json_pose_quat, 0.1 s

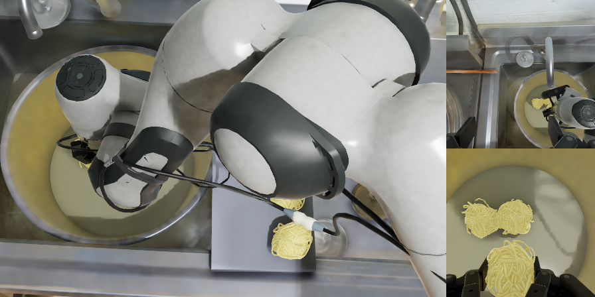R 384 187 -123, 8 1 -100, 25 -97 1, 54. L 350 355 385, 46 0 -89, -3 -100 -2, 89. Camera -39 -14 950, 38 1 -92, 3 -100 0
{"right": {"position": [0.384, 0.187, -0.123], "rotation": [0.001, -0.991, -0.128, -0.042], "gripper": 0.054}, "left": {"position": [0.350, 0.355, 0.385], "rotation": [0.004, -0.971, 0.019, -0.239], "gripper": 0.089}}

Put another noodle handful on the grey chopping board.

{"right": {"position": [0.373, 0.160, -0.060], "rotation": [-0.007, -0.994, -0.103, -0.037], "gripper": 0.015}, "left": {"gripper": 0.090}}
